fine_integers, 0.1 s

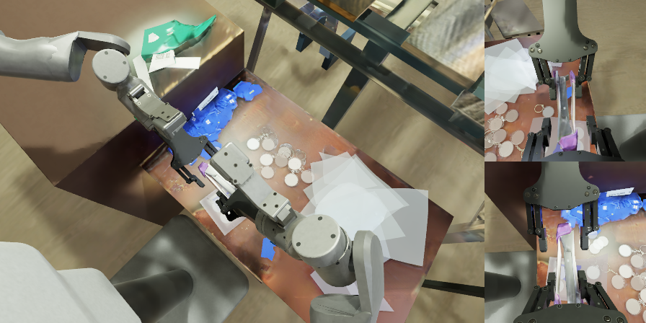R 343 -14 257, 0 70 -71, 100 0 0, 29. L 341 38 256, 0 -87 -50, -100 1 0, 47. Camera 272 -121 773, 24 23 -94, 68 -73 0
34277,-1405,25741,-17642,-17604,-7260,2860,34142,3810,25561,15735,-15885,9174,4731

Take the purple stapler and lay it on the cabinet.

34272,-1387,25747,-17632,-17582,-7275,1788,34241,3738,25360,15734,-15886,9190,1394
